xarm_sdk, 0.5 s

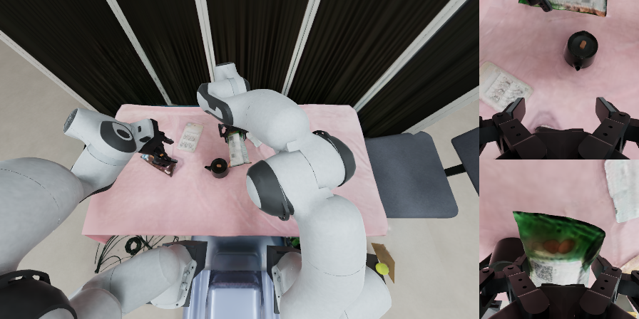R 546 24 105, -44 -13 -89, 24 -97 2, 73. L 425 270 199, 16 -43 -89, -93 -36 0, 85. Camera 142 -28 851, 37 3 -93, 6 -100 -1
right.set_servo_cartesian([545.6, 24.0, 104.7, 178.8, 27.5, 13.6])
right.set_gripper_position(730)
left.set_servo_cartesian([425.0, 269.8, 198.7, -180.0, -27.2, -69.0])
left.set_gripper_position(849)

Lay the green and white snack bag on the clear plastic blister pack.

right.set_servo_cartesian([552.6, 30.2, 115.3, 179.7, 31.5, -7.1])
left.set_servo_cartesian([455.4, 204.0, 192.8, -180.0, -22.8, -57.9])
left.set_gripper_position(850)
